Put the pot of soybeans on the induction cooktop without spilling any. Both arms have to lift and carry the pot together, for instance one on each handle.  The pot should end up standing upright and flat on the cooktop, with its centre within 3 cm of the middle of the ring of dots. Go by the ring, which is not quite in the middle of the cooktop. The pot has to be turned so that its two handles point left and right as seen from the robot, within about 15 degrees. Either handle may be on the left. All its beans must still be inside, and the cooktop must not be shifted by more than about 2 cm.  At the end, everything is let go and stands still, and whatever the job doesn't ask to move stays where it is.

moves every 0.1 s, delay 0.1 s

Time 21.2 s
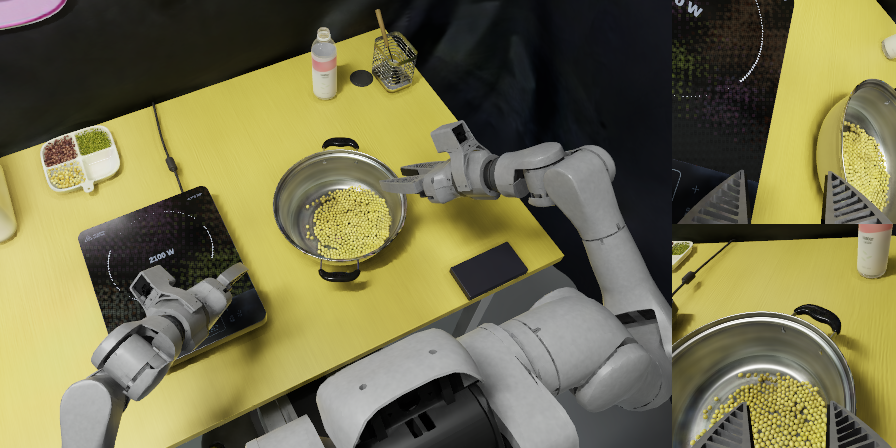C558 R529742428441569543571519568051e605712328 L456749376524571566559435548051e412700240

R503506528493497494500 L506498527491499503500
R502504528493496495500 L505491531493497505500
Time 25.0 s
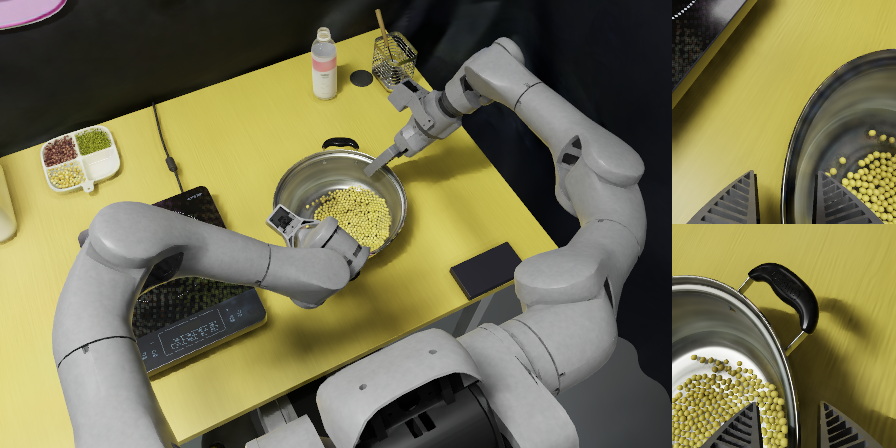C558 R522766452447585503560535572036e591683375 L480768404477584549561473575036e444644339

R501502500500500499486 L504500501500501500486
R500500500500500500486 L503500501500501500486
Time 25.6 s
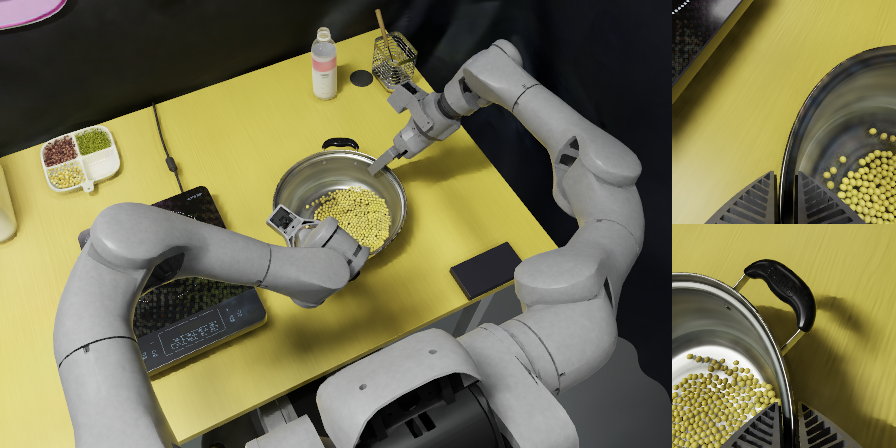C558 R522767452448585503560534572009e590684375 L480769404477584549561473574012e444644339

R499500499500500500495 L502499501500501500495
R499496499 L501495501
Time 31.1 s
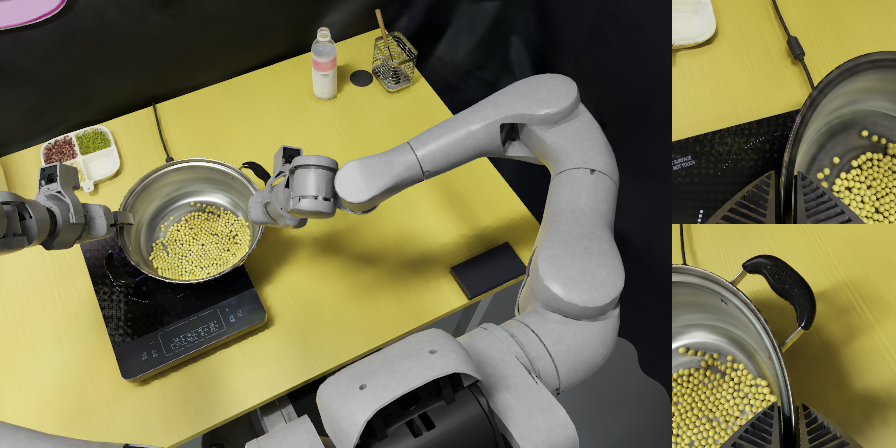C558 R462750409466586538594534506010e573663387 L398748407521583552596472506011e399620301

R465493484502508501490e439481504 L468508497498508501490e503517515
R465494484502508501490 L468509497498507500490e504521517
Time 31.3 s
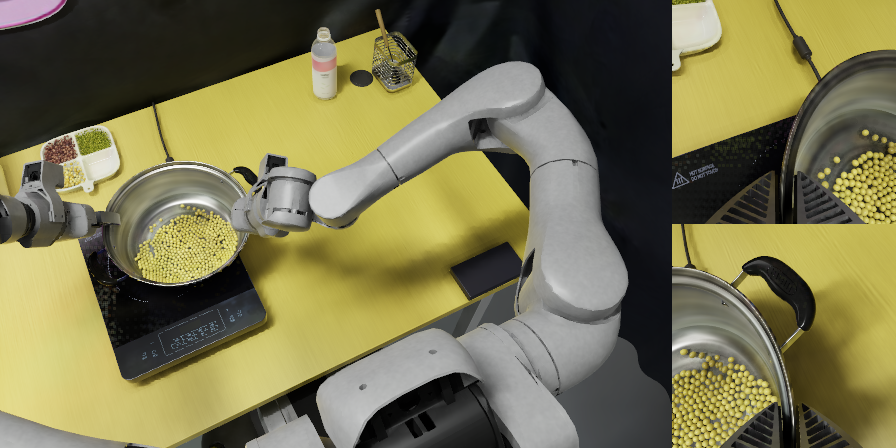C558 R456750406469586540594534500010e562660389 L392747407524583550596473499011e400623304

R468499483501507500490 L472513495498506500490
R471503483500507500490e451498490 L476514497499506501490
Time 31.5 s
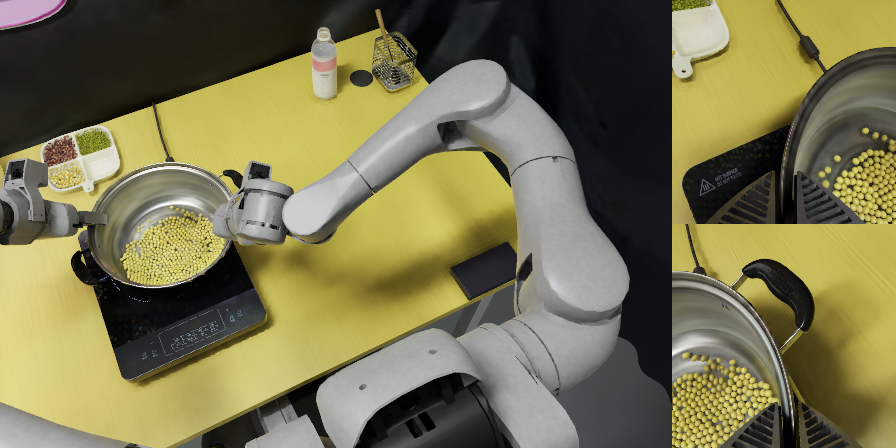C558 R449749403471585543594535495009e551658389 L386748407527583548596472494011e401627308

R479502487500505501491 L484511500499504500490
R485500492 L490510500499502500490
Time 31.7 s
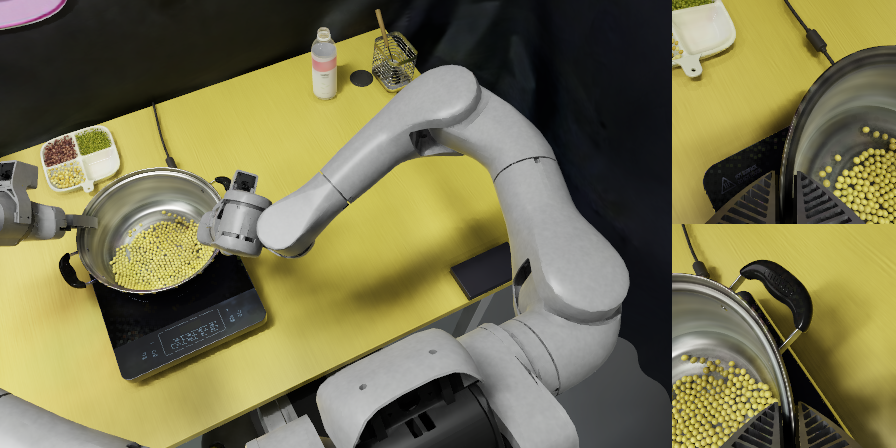C558 R446750401473586544594534491009e543658387 L382749407528584547596473491011e402630311

R492504495 L496511499
R496507496e491497497 L499512499
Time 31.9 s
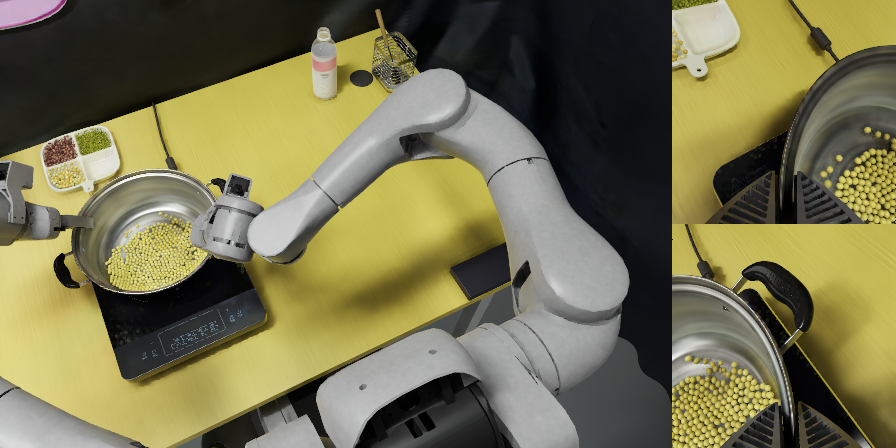C558 R443751399473585545593535489009e540658386 L380751407529584546596473489011e404634314

R497505497e492495498 L500510499
R497501499 L501507500
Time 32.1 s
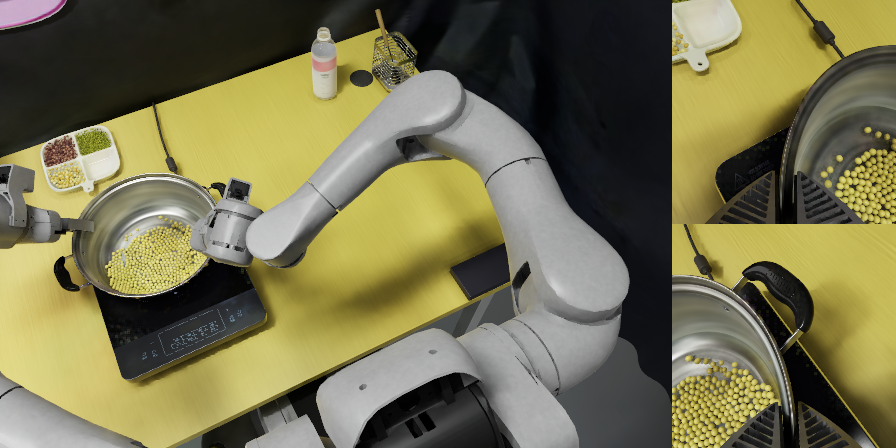C558 R443753399473585545593535489009e539658386 L379753406529584545596473489011e404635314

R497499500501500500515 L500505501500500500514
R497499499500500500515 L500504501500499500514
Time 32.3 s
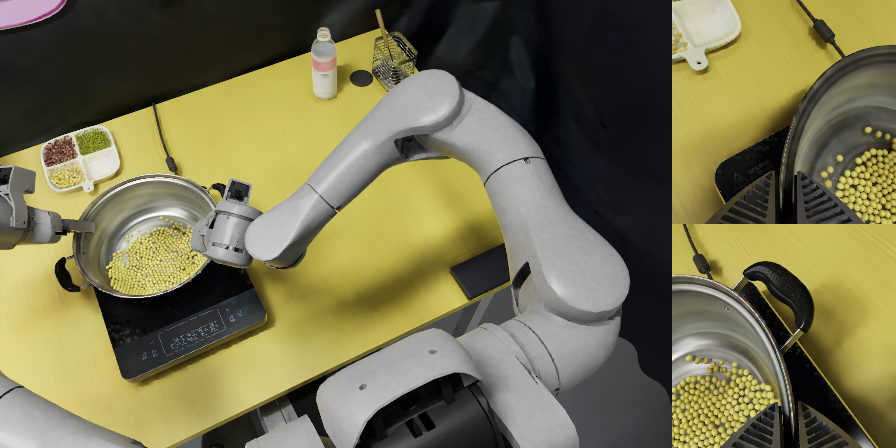C558 R443753399473585545593535489010e538657386 L379753406529584546596473489011e404636314

R498498499500500500513 L501503500500499500512
R499498500 L503503499
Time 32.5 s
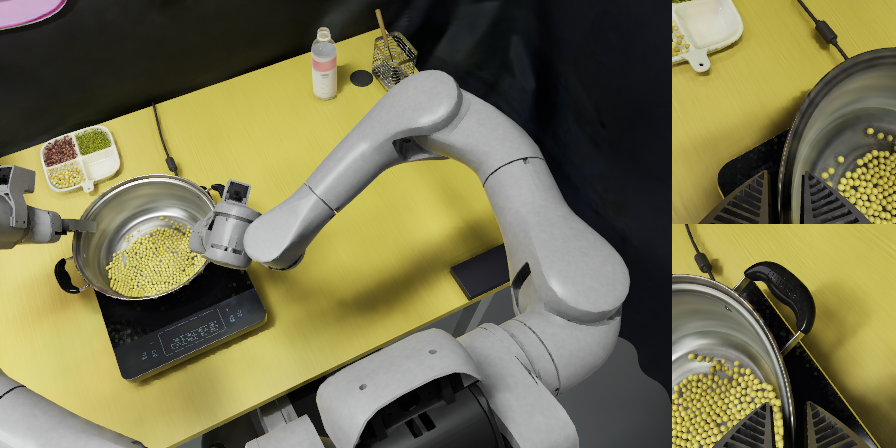C558 R442753398473585545593535490022e538657386 L379754407529584546596473489022e404636315

R499498500 L502502500
L501502500
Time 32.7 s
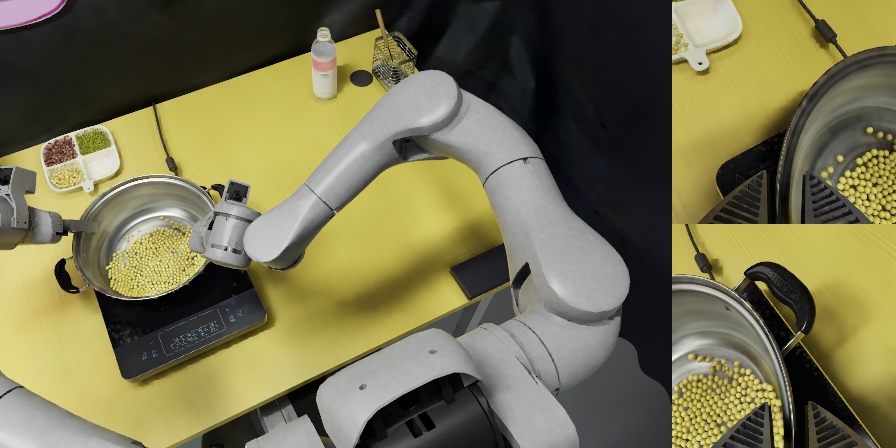C558 R442753398473585545593535490023e538657386 L379754407529584546596473489022e404636314

L500502499
R500494498500501500522 L499498497499500500524
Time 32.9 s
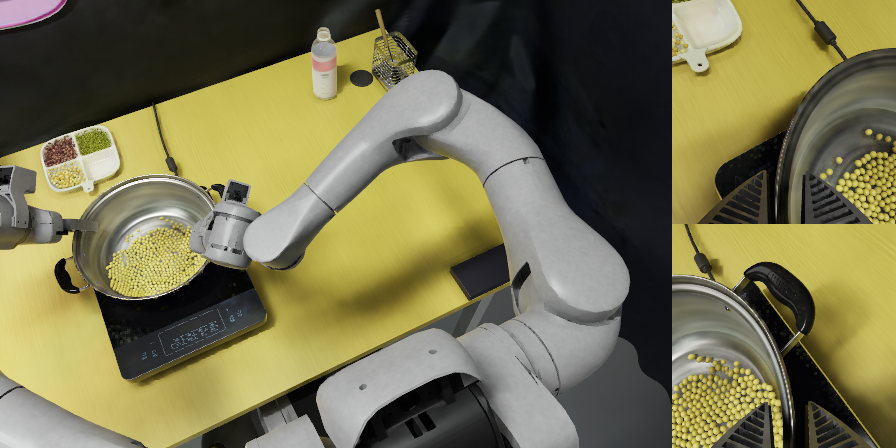C558 R442753398473585545593535489023e537657386 L379754407529584546596473489022e404636314

R502490496500500500522 L498493495499500500524
R505480492500500501511 L495481492500500500513
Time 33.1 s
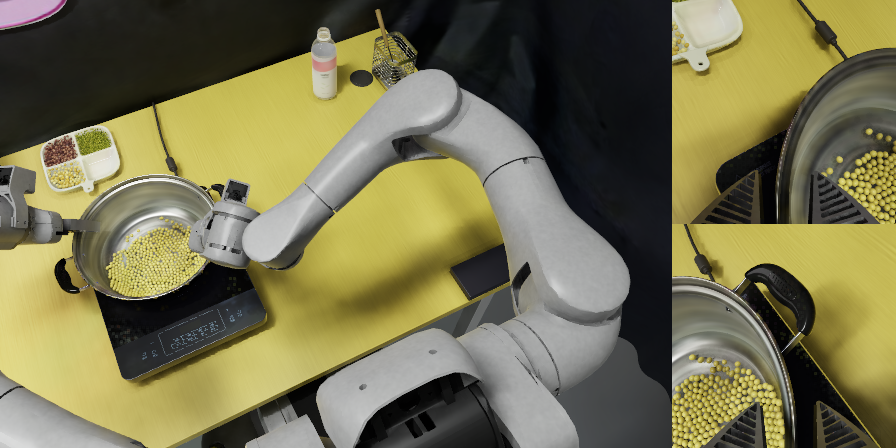C558 R442752398474585545593534489038e537656386 L379753407529584546596473489038e404635314

R509472490 L491473489
R509469490 L489468489
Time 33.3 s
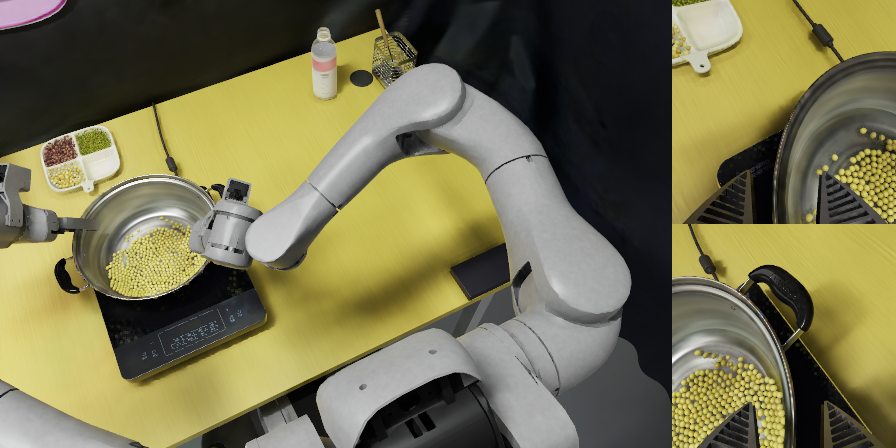C558 R444748395473585545593535489044e538654386 L378749405529584546596473489045e403632312

R509469490 L490468489
R506481495 L494481493
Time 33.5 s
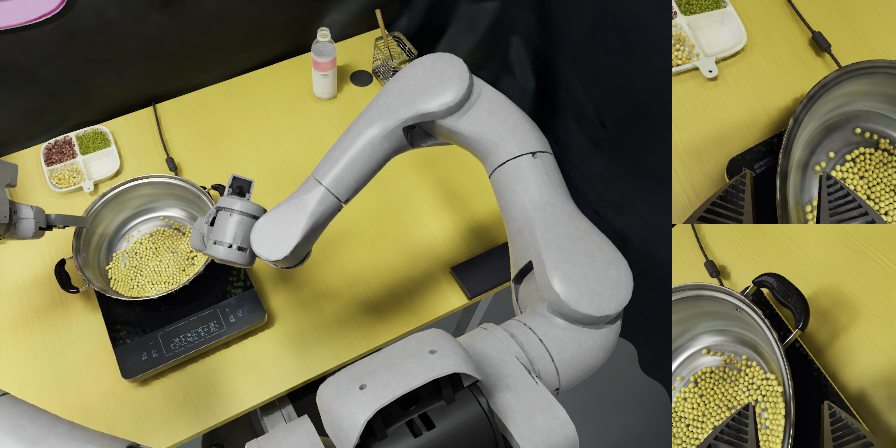C558 R446742393473585545593535489044e538650387 L376743403529584546596473489045e402628310

R501492500 L498493497
L500500497
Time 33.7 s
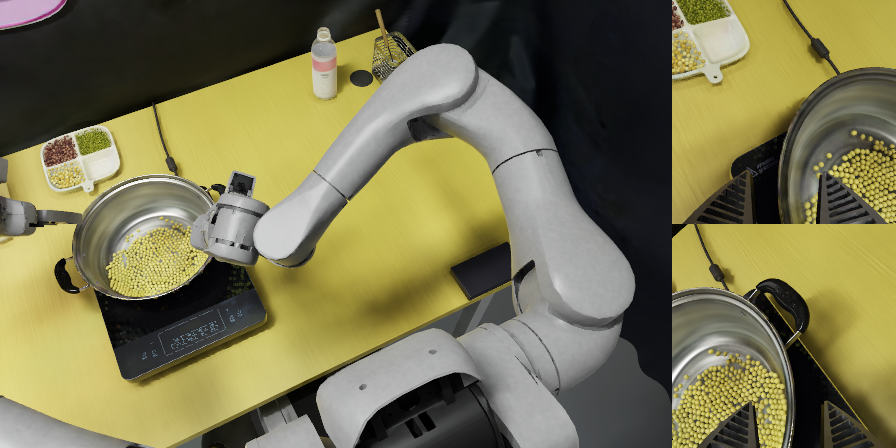C558 R446739392473585545593535490044e539647387 L375740403529584547596473489045e401626308

L500501497
L500501497
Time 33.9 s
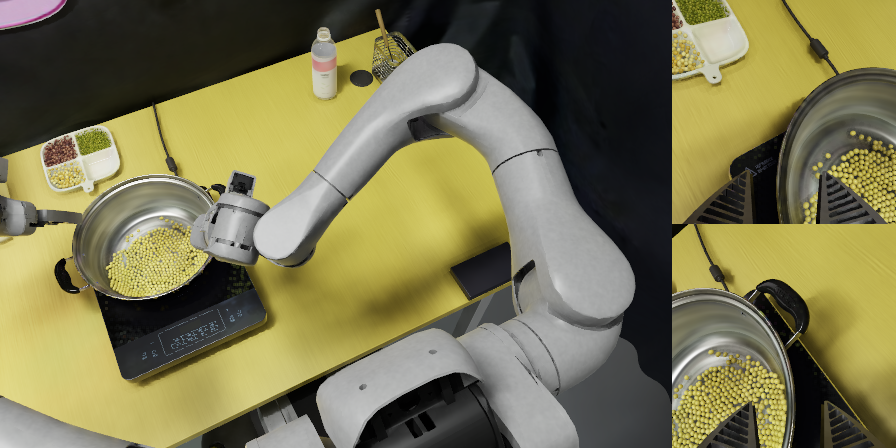C558 R446739392473585545593535489044e539647387 L375739403529584547596473489045e401626308

L499501497
L500501498
hold
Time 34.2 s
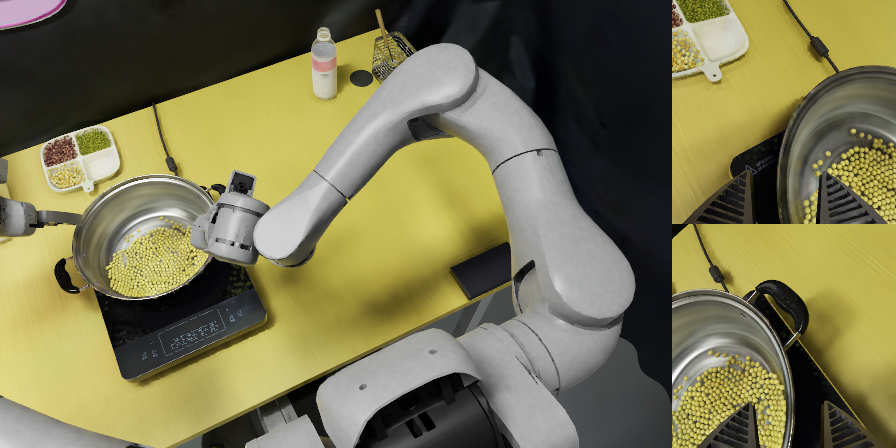C558 R446738392473585545593535489044e539647387 L375740402529584546596473489045e401626308

hold
hold
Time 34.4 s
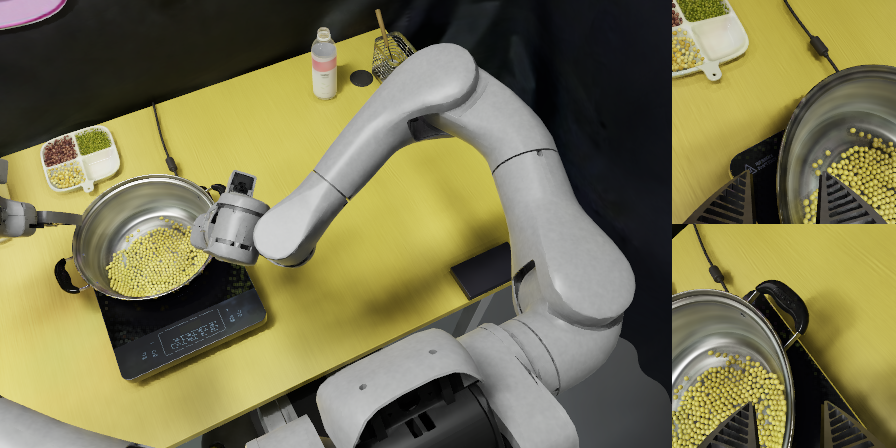C558 R446738392473585545593535489044e539647387 L375740402529584546596473489045e401626308

hold
hold
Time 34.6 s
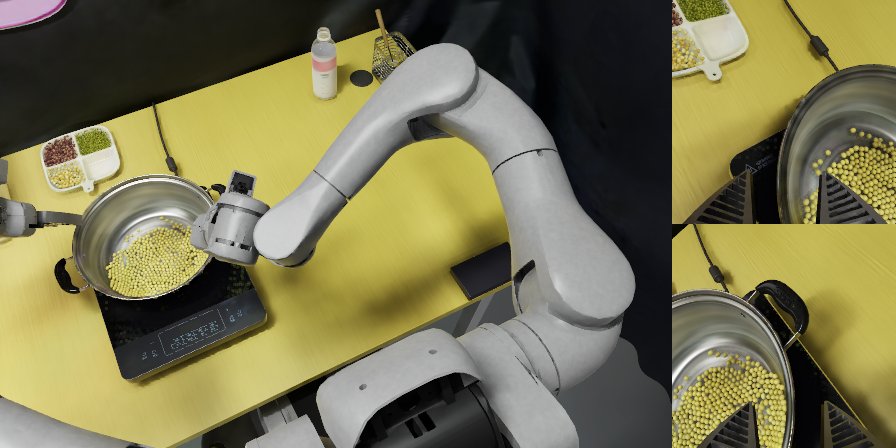C558 R446738392473585545593535489044e539647387 L375740402529584546596473489045e401626308

hold
hold
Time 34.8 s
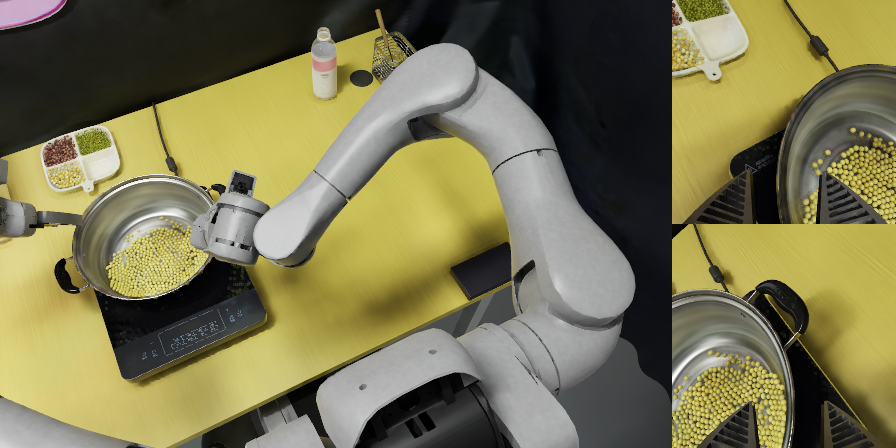C558 R446738392473585545593535489044e539647387 L375740402529584546596473489045e401626308

hold
hold
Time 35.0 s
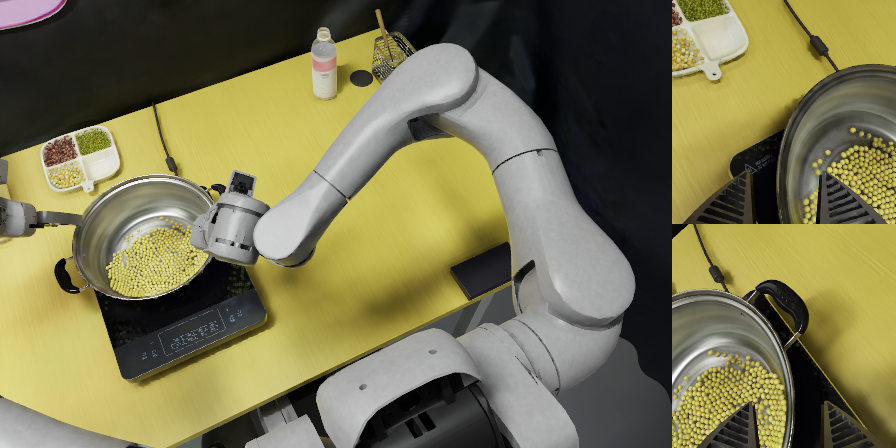C558 R446738392473585545593535489044e539647387 L375740402529584546596473489045e401626308

hold
hold
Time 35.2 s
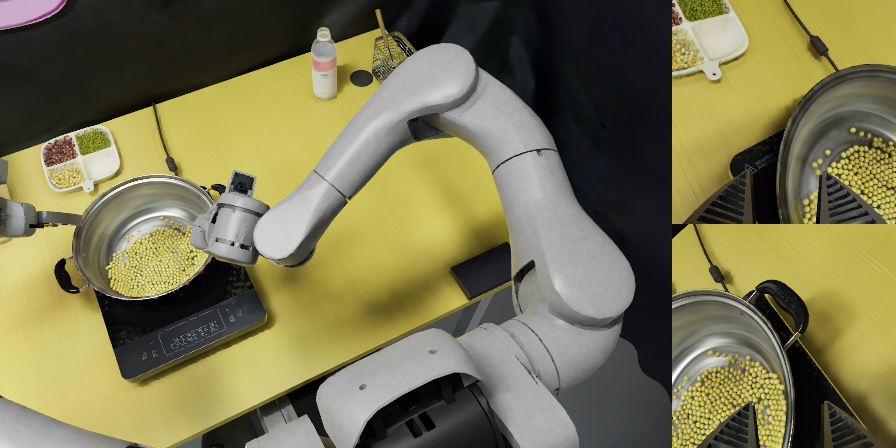C558 R446738392473585545593535489044e539647387 L375740402529584546596473489045e401626308

hold
hold
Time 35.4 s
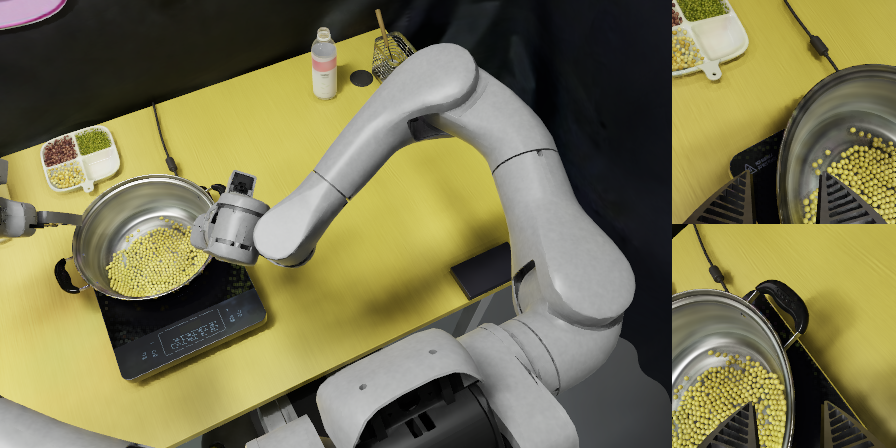C558 R446738392473585545593535489044e539647387 L375740402529584546596473489045e401626308

done
